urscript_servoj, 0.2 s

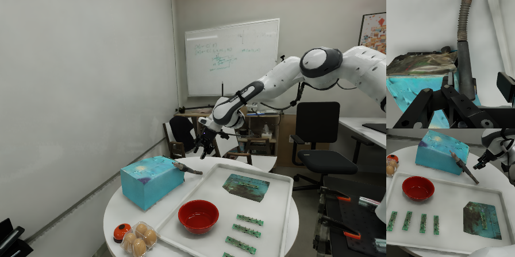R joints -34 53 30 -88 0 155 -87, 784 -84 168, 39 29 -88, -88 40 -26, 61. Camera 302 740 590, 50 -82 -27, -86 -51 -5
servoj([-0.5882, 0.9294, 0.5152, -1.5288, 0.0050, 2.7025, -1.5157])
rq_move(79)

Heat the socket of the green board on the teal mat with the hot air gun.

servoj([-0.5701, 0.9974, 0.5268, -1.4502, -0.0195, 2.6797, -1.5763])
rq_move(80)
